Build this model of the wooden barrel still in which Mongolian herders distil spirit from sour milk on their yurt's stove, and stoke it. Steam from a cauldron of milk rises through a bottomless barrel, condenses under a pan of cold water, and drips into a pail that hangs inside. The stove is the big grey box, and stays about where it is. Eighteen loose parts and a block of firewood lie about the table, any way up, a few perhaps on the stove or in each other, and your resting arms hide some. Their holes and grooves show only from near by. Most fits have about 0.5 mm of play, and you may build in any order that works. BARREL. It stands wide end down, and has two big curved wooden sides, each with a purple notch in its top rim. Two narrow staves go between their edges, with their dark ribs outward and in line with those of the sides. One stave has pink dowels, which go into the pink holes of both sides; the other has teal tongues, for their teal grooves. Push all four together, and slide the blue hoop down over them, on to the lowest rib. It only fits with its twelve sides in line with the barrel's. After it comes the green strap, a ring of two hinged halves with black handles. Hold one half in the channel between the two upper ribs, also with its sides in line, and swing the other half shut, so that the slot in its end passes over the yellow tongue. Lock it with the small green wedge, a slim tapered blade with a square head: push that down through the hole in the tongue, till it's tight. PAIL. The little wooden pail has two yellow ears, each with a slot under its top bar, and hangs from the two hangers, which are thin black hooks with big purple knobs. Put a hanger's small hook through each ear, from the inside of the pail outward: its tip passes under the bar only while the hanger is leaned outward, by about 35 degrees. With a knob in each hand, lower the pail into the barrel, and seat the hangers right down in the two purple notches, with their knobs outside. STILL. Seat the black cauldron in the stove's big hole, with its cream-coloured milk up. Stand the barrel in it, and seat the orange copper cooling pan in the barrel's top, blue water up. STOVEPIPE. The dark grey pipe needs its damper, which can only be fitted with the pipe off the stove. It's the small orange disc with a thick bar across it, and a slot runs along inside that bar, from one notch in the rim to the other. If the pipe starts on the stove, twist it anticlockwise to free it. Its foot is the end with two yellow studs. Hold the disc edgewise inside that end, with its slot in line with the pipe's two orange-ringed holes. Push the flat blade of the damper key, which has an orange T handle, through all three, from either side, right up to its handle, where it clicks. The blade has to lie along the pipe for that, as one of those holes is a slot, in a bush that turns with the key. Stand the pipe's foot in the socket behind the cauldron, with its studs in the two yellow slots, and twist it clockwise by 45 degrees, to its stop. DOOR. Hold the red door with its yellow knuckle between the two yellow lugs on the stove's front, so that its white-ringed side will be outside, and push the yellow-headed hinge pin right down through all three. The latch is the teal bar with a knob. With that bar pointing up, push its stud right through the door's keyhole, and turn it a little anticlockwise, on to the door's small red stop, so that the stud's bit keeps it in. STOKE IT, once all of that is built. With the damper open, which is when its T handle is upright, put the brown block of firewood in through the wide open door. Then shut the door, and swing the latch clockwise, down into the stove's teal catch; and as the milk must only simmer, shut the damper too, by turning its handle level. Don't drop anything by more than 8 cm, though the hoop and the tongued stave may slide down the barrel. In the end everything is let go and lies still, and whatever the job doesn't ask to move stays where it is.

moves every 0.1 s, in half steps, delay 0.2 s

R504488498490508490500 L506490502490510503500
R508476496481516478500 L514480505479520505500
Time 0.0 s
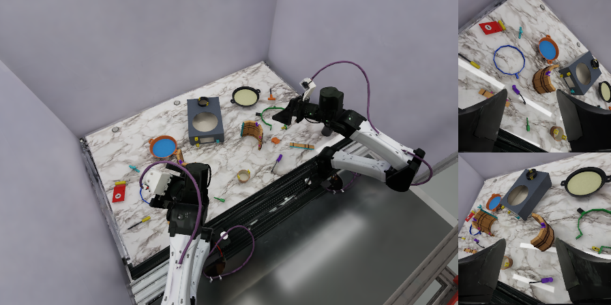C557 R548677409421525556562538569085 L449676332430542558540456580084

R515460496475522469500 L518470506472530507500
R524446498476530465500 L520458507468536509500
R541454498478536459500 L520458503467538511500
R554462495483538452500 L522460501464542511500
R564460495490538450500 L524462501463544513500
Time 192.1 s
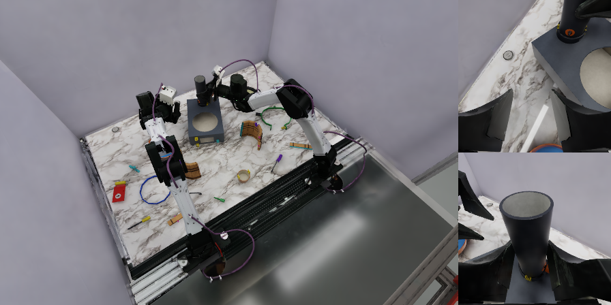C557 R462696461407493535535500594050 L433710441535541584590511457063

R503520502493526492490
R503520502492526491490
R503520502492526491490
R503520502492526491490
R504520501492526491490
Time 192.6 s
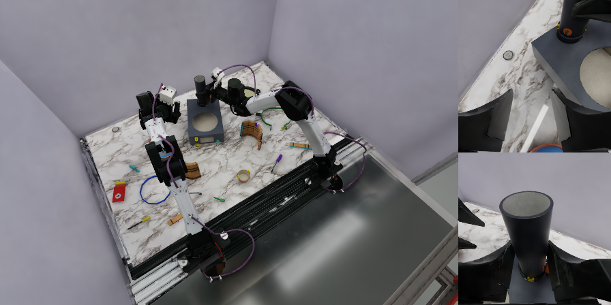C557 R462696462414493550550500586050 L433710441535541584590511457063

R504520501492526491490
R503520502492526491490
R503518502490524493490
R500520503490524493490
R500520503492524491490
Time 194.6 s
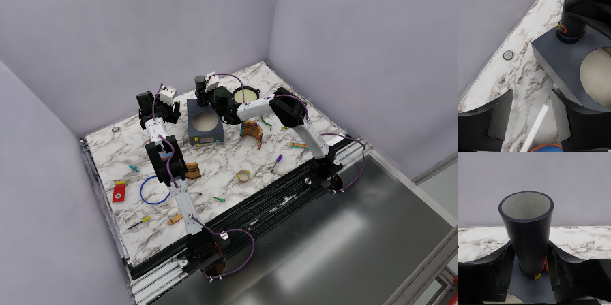C557 R464696463444496583583501556050 L433710441535541584590511457063

R498518499
R498514499
R498514499
R498514499
R498514499
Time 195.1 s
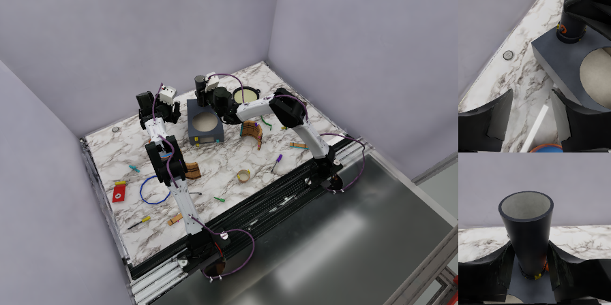C557 R464696463445496584584501555050 L433710441535541584590511457063

R498514499
R498514499
R498514499
R498514499
R498514499
R498514499
R498514499
R500512500496500499490
R498514499494500498515
R498514499494500498515
R499510502497498498513
R503454512507500510500
R505442514509498512500
R505442514509498512500
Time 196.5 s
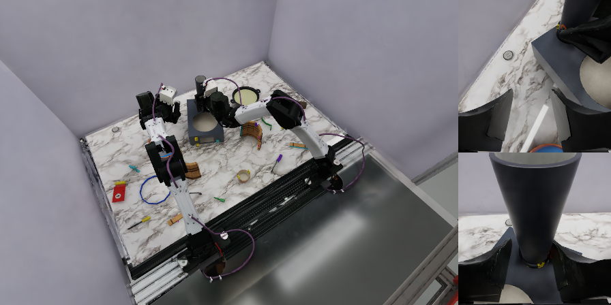C557 R463705461446504584584499554064 L433710441535541584590511457063

R506444515509498512500
R506444509509498512500
R507446500507498510500
R510448497507498510500
R512448494507500510500
R510450493509502512500
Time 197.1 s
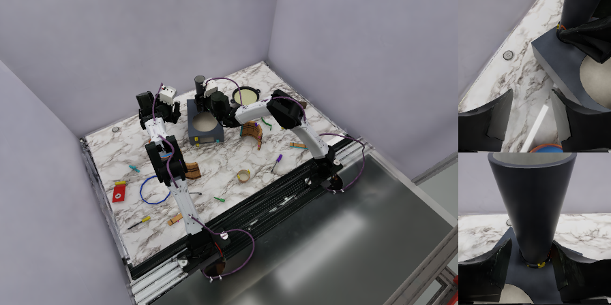C557 R463705461445505583583499555064 L433710441535541584590511457063

R510450493509502512500
R514450485508502513500
R520450480509502512500
R523452475509504512500
R519452472508502513500
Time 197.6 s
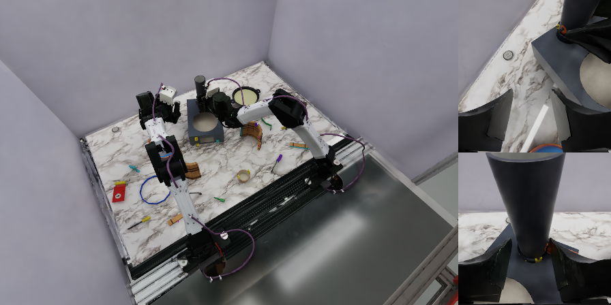C557 R466705459444505583583499556064 L433710441535541584590511457063

R513452470508502513500
R510452473508502513500
R509450477509504514500
R512450481509506514500
R513448482509506514500
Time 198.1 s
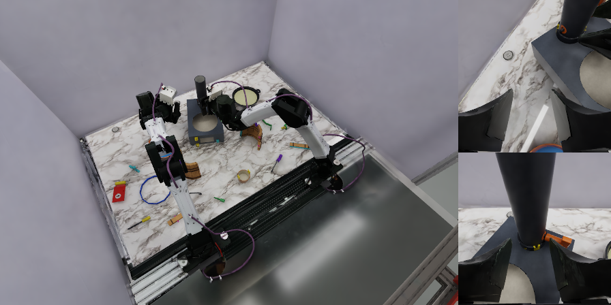C557 R469706455443506582582499557064 L433710441535541584590511457063

R513448482509506514500
R510446487509506514500
R506446492509506514500
R504448495508506513500
R504452495509506512500
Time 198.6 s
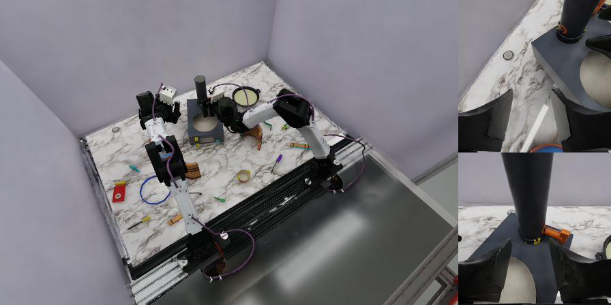C557 R470705452443505582582499557064 L433710441535541584590511457063

R504452495509506512500
R502456497507504510500
R502470497505502506500
R502486501
R502502501
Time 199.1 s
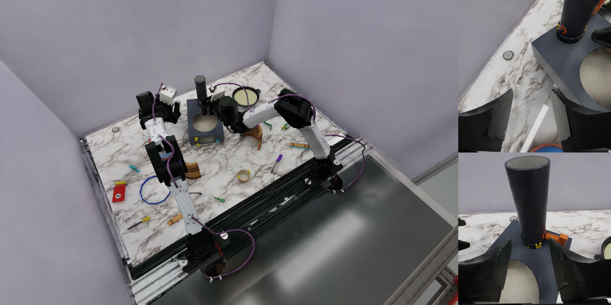C557 R470700452445500583583502555064 L433710441535541584590511457063

R500512500
R500514500
R500512500
R499512502
R497510500
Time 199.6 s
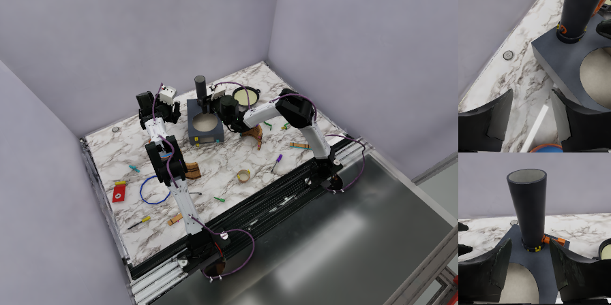C557 R471698452445498584584502555064 L433710441535541584590511457063

R497510500
R497510500
R497510500
R497510500
R532488507498494483470
R566470514495486469470
R593456519493482462478
R599430528493480465500
R583438526494482471500
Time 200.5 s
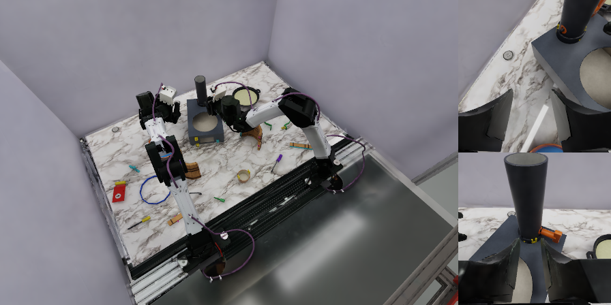C557 R475700451442506582581495558035 L433710441535541584590511457063

R576490514488476466500
R578536506483474460500
R575556503481474458500
R577558507482478464500
R571554505483476472500
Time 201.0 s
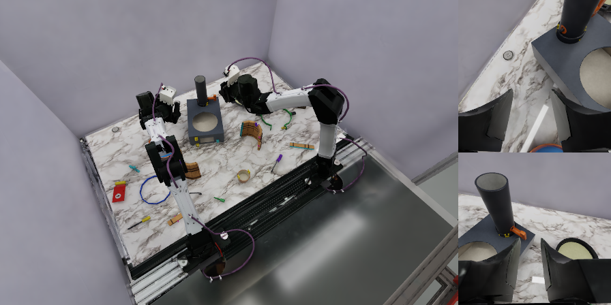C557 R492690457437519575574485566035 L433710441535541584590511457063

R569562501483476475500
R550548500488480483500
R544550501490482487500
R540552500489482492500
R546558502489482492500
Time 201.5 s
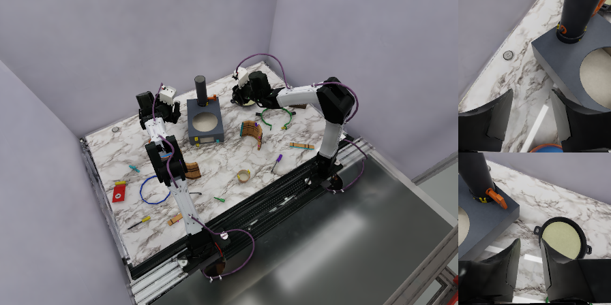C557 R506701459435538566564480574035 L433710441535541584590511457063

R541544508491488496500
R532538507492488497500
R523532502493488500500
R522534501493488500500
R522534504493490500500
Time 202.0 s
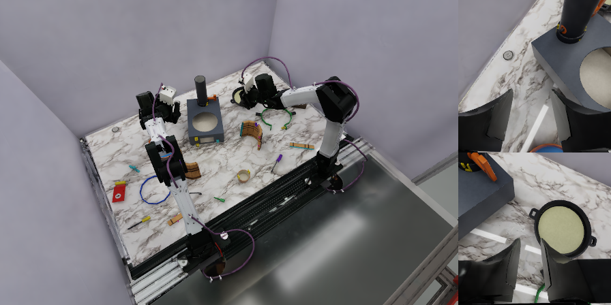C557 R513711460434546559558482579035 L433710441535541584590511457063

R518530506496492499500
R512528504496492499500
R511528506496494499500
R511530506496494499500
R512532507496496499500
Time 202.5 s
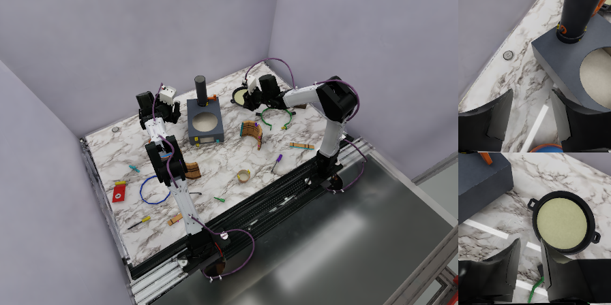C557 R517715460432549554554484582035 L433710441535541584590511457063

R514534505496496499500
R508528506
R504520505
R501514506
R500510507
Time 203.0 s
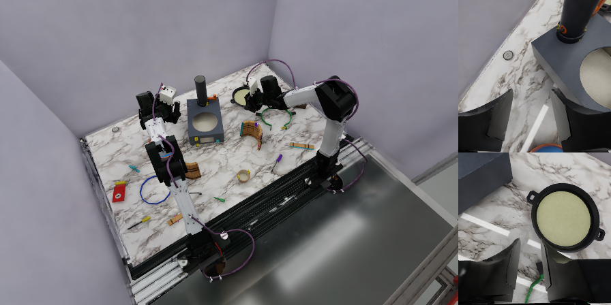C557 R520719460432552552553486584035 L433710441535541584590511457063

R500510507
R501510508
R502508507
R502506504
hold
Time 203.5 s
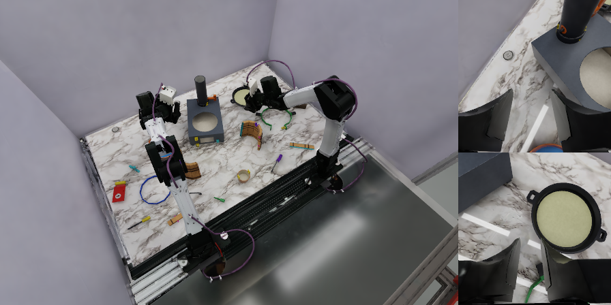C557 R520720460431551551552486584035 L433710441535541584590511457063

hold
hold
hold
R501498498
R501492498502498501500
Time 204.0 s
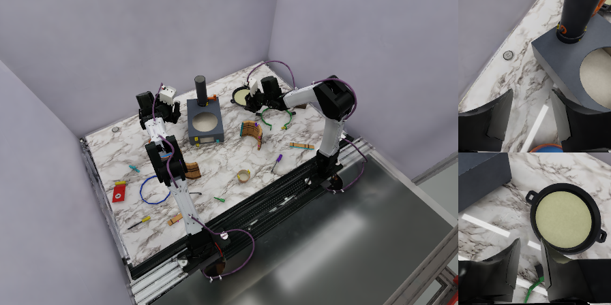C557 R520720461430550551552486584035 L433710441535541584590511457063

R501488498
R501490498
R502488501
R502488501
R502488501
R502488501
R502488501
R502488501
R500488500
R500490500
R500490500
R500492500
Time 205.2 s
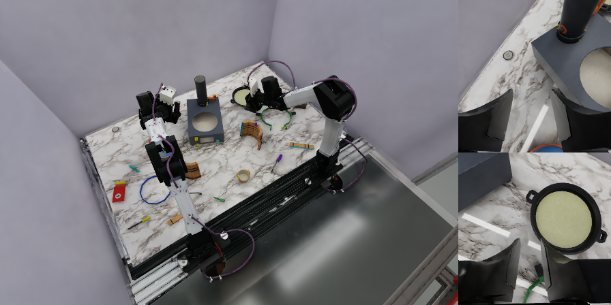C557 R520720461430550551551486585035 L433710441535541584590511457063

R501496498
hold
hold
R501504498
hold
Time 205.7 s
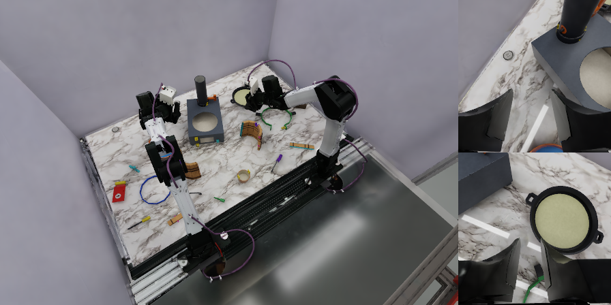C557 R520718461430549551551486585035 L433710441535541584590511457063

R501504498
hold
R501504498
R492508504
R483512510
R474518515
R466522522
R461524529
R457518531
R464508525
R463502523506500505500
R466500519506500505500
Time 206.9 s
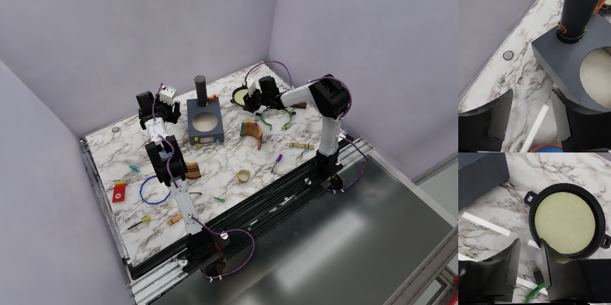C557 R518723463431552550551487585035 L433710441535541584590511457063

R463500523506500505500
R462502521506500505500
R462502521506500505500
R460502520506500505500
R462502521506502505500
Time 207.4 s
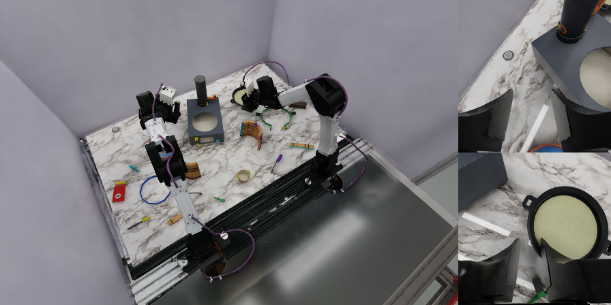C557 R516725465430552550551487585035 L433710441535541584590511457063

R462502521506502505500
R466500519505502504500
R470496517505502504500
R474494515505502504500
R477498511505502504500
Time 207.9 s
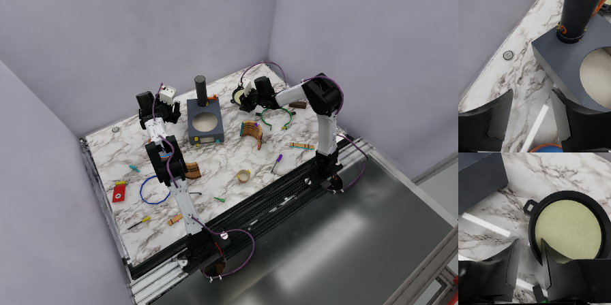C557 R513726466430551549550487585035 L433710441535541584590511457063

R477500511
R478500509
R481500508
R487496508
R494494508
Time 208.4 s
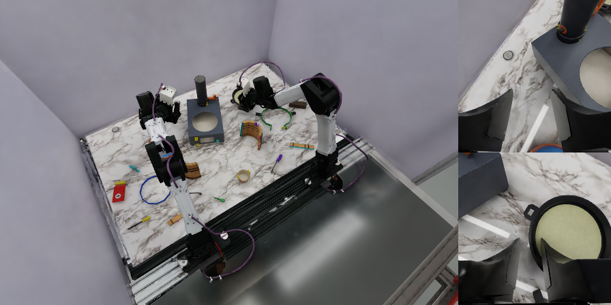C557 R511726467429551550550486585035 L433710441535541584590511457063

R498494506
hold
hold
hold
hold
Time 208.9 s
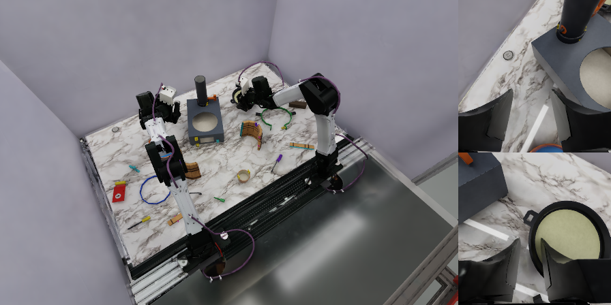C557 R510725468429549551551485585035 L433710441535541584590511457063

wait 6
R501504498498500499466
R501502498498500499466
R501502498498500499478
R501504498498500499494
R501502498498500499494
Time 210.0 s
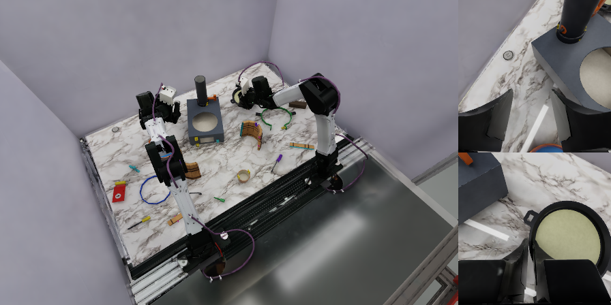C557 R510725468429549551551485585008 L433710441535541584590511457063

R501502498498500499494
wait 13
R500480500 L504500471498504496500
R497458500500500503494 L510500440496508495500
R496436502 L517500413494512491500
R496436502 L511482428500512493500
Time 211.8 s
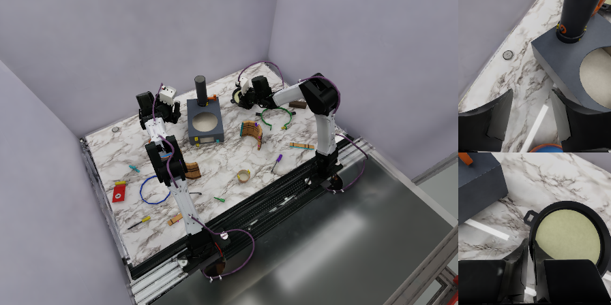C557 R510725468430550551551486585008 L434711439536542583589510456063

R487408508507502510494 L510466430506512495500
R478384516514502515494 L516470425506514492500
R469360522517502520494 L524486408503516490500
R469366522519502522494 L516484428503514492500
R466356515522500524494 L511482456505512496500
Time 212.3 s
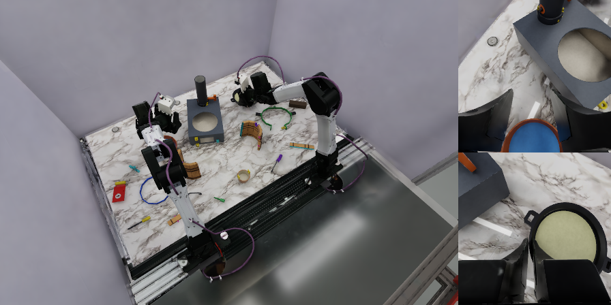C557 R510721468431553549552489585008 L436712425542542580588502452063

R464354508522500524494 L508484479506510499500
R462344504522502524494 L514494485502508497500
R468360506521502523494 L511498486501506498500
R478378506522502521494 L511498486
R478380496518502519494 L508498486
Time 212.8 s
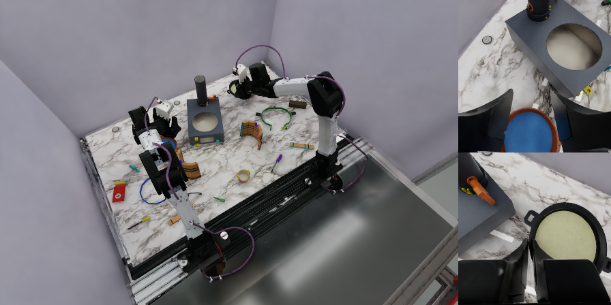C557 R504707469428547551553490584007 L436710419546540579586502449063

R471374486516502519494 L506494489
R459354475517500520494 L503492492
R465360479519500522494 L501494496
R478374489520500520494
R480386480516502519494 L500506497
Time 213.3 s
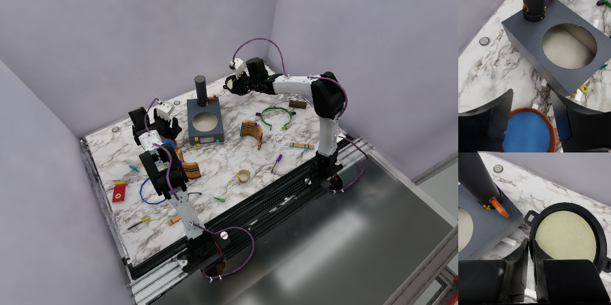C557 R499698466426545551553492585007 L438709418548539579585502447063

R472390467512502517494 L500506497
R459380447512500517494 L500506500
R463378453514498518494
R468378449511500518494
R477386448510502517494
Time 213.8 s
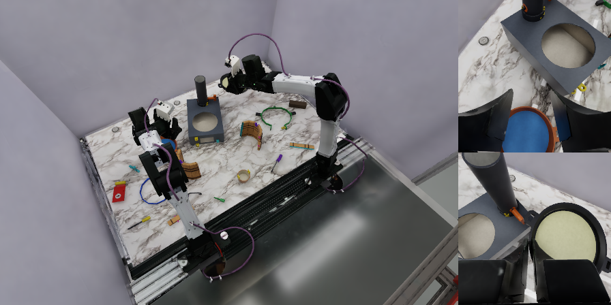C557 R494690458425544549551493585007 L438709417548539579585502447063

R475392437508502513494
R477402443509500514494
R480400440509500514494
R487400440508502513494
R488398432508502513494
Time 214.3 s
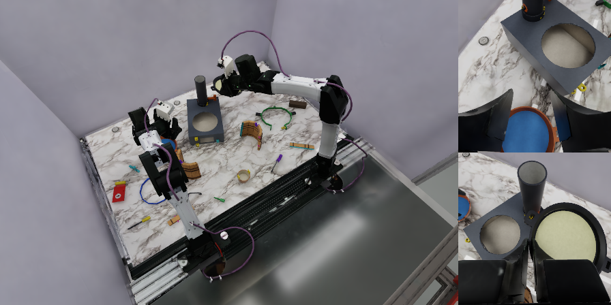C557 R487683445423545545549495587007 L438709417548539579585502447063

R488400442508502516494
R494400438508502516494
R497402440506502515494
R498402432505502514494
R498406442506502515494
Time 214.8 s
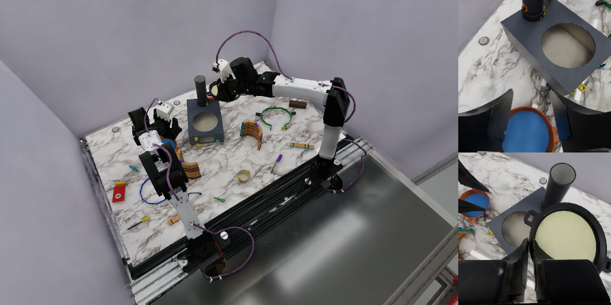C557 R484678433423547542546497589007 L438709417548539579585502447063

R501410438506502515494
R504414438508502513494
R502414427506502512494
R502418440508502513494
R487440453508502513494
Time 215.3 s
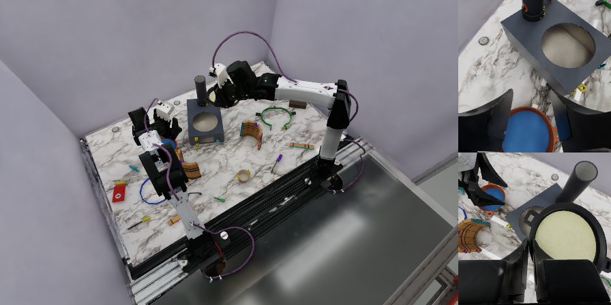C557 R483673418423551539544497590007 L438709417548539579585502447063

R474468468510502513494
R459488472510502510494
R444510488513500510494
R432532507513500510494
R428538526514500511494
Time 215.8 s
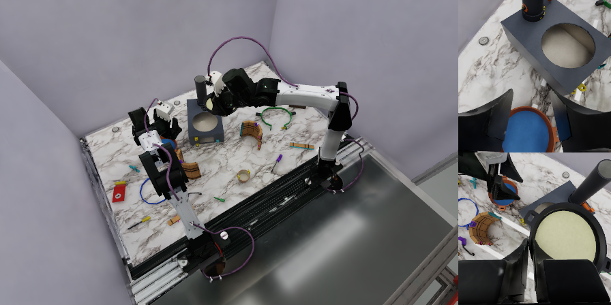C557 R480673406423553536540496591007 L438709417548539579585502447063

R443516530515502514494
R448518533516500515494
R447522538516500515494
R445532541519498514494
R453536537517498510494
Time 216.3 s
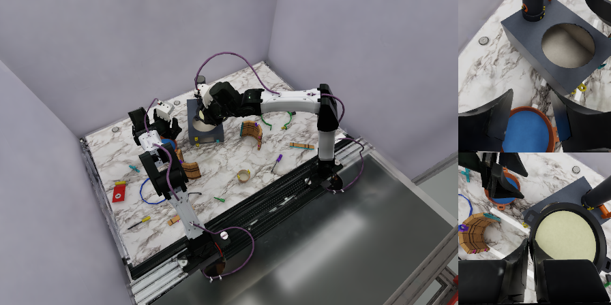C557 R471685406424555536539494592007 L438709417548539579585502447063

R462538534516498509494
R469524535514498511494
R469512535515498514494
R471508533515498514494
R474508528513498512494
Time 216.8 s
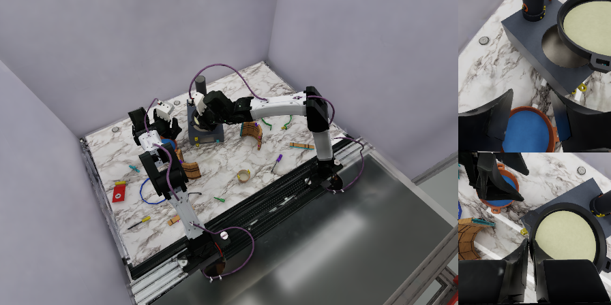C557 R465696408425555536537490592007 L437709417548539579585502448063

R478504526512498511494
R481502526512498511494
R481500526512498511494
R482500524512498511494
R482502524510498510494
